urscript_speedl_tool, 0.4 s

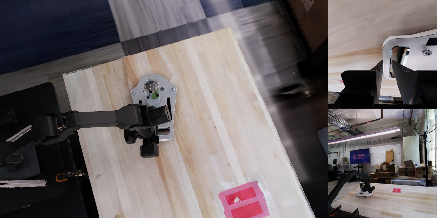R -35 1229 268, 28 96 -10, -5 12 99, 17. Camera 1281, 0 96 30, 100 0 0

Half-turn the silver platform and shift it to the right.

speedl(in_tool([-0.028, 0.006, 0.015, -0.03, -0.07, -0.08]), a=5)
rq_move(225)
